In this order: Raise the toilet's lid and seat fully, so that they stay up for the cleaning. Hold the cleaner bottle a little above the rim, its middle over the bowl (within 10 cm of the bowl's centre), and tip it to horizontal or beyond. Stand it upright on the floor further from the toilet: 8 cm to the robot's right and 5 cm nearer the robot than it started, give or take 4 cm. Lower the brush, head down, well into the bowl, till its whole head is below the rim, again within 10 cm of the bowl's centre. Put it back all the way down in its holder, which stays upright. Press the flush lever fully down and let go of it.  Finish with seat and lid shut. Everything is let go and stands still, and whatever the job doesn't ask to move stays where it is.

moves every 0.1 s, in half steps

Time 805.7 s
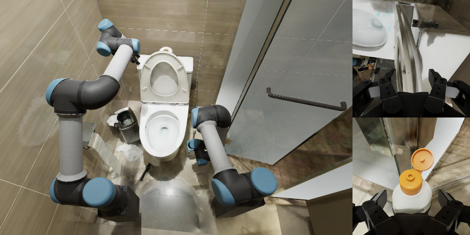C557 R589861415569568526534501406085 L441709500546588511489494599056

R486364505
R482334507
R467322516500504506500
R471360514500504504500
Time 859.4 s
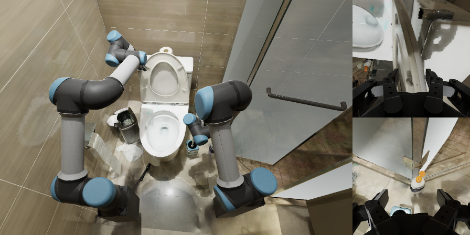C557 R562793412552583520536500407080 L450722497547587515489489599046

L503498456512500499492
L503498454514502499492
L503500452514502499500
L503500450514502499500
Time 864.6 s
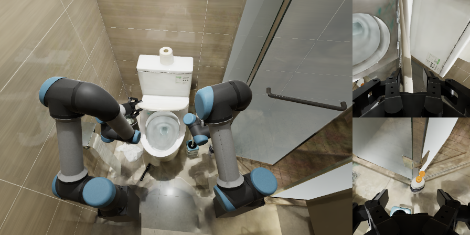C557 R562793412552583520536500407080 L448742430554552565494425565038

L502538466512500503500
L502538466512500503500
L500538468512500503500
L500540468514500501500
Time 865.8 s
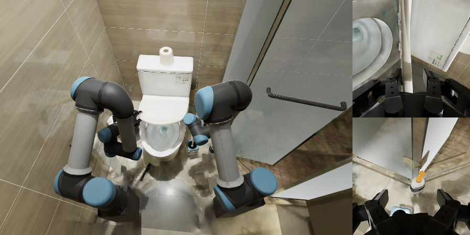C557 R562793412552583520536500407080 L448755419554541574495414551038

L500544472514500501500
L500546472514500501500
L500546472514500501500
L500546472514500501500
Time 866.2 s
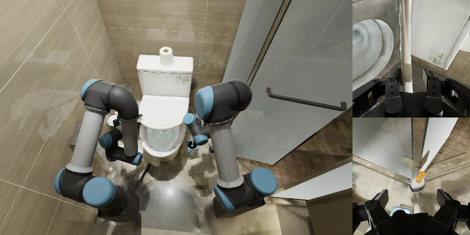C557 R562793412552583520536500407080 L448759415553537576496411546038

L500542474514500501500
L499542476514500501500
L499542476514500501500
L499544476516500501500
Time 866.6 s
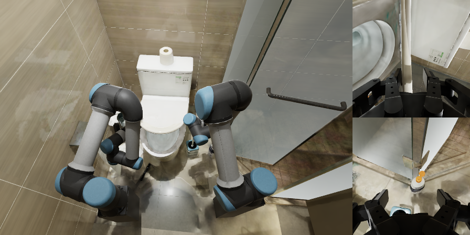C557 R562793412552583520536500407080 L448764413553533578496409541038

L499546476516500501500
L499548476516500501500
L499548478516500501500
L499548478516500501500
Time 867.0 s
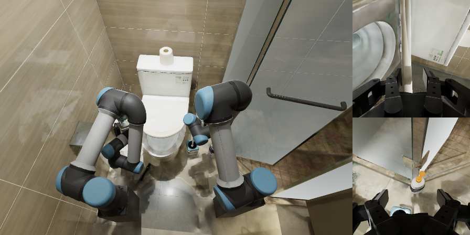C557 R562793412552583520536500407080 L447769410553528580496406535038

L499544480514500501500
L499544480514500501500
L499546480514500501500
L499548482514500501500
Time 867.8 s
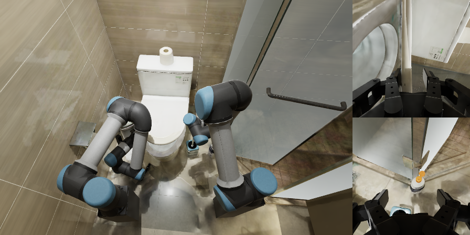C557 R562793412552583520536500407080 L447780406553519583497403524038

L499546482514500501500
L499546484514500501500
L499546486514500501500
L499548486514500501500
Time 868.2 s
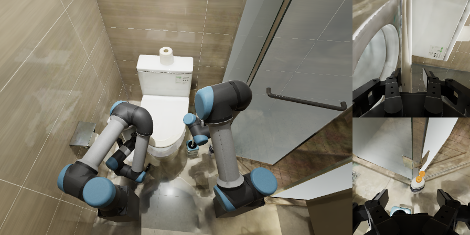C557 R562793412552583520536500407080 L447785404552514584497402518038

L499550486516500499500
L499550486516500499500
L499550486516498499500
L501540488512498501500
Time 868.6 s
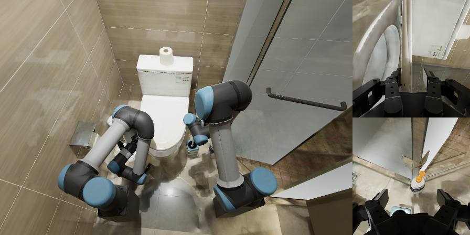C557 R562793412552583520536500407080 L447790403552508585497401512038

L501542486505502510506
L501542484497504520506
L501540482493506524506
L497542486480510529512
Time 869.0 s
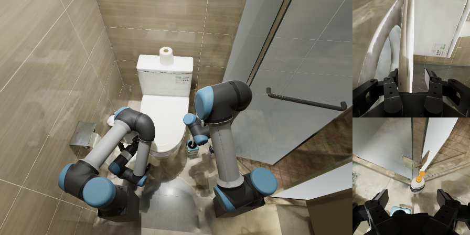C557 R562793412552583520536500407080 L447795402553511584503401511044

L493542488468512532506
L489538489462510530506
L485534491460508528506
L481528489469504522500
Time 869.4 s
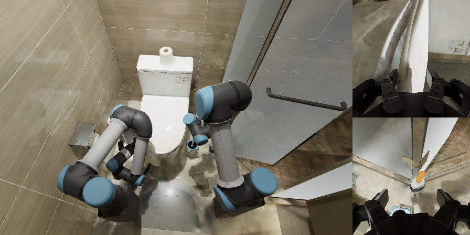C557 R562793412552583520536500407080 L446800401553529579516404525050

L479522487477502515500
L471516484485502509500
L467508480492500506500
L471504482
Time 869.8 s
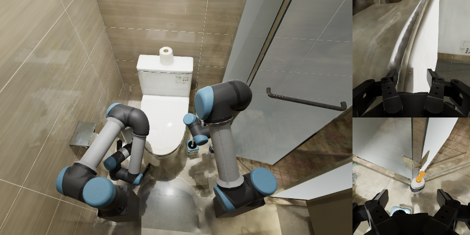C557 R562793412552583520536500407080 L443802399552538576521407532050

L471484484496500504505
L473466486494500506505
L478428493490500507525
L484396497485500511525
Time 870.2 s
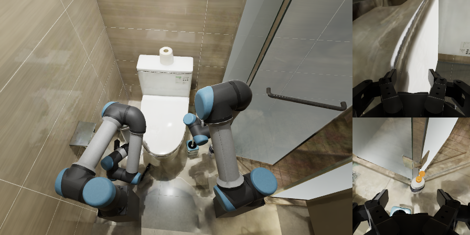C557 R562793412552583520536500407080 L440798398551541575523409534055

L490408499485500509520
L494432500490500507519
L496460498494500504505
L498480498
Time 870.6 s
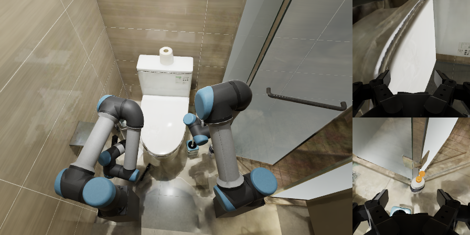C557 R562793412552583520536500407080 L439789398550546573526411538075

L498492498
hold
hold
hold
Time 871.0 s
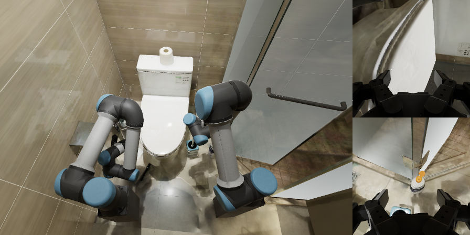C557 R562793412552583520536500407080 L439788398550546573526411538075

hold
hold
hold
hold
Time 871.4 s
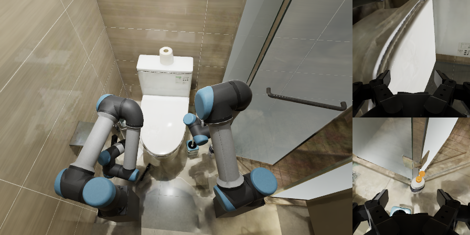C557 R562793412552583520536500407080 L439788398550546573526411538075

hold
hold
hold
hold
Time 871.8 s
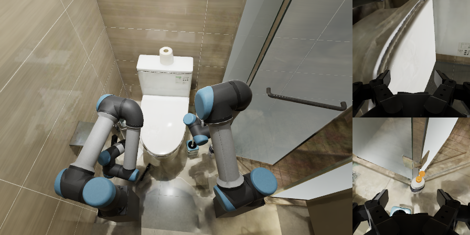C557 R562793412552583520536500407080 L439788398550546573526411538075

hold
hold
hold
hold
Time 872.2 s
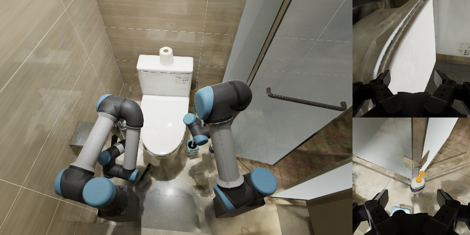C557 R562793412552583520536500407080 L439788398550546573526411538075

done
